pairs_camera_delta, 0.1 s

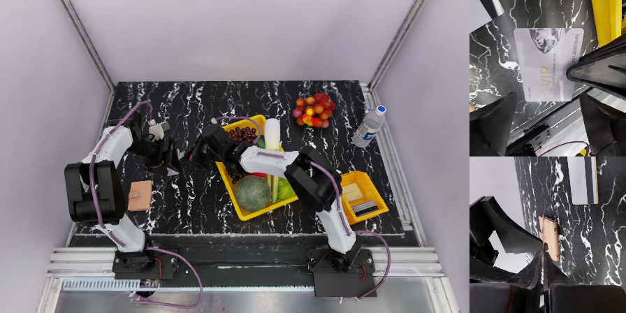R -175 13 978, -78 -4 63, 54 47 70, 0. L -214 46 970, 56 32 76, 83 -18 -53, 74. Camera 963, -1 -50 -86

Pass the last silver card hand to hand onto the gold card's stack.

R: position x=+0 y=+0 z=+0 grip=-1 | L: grip=-12
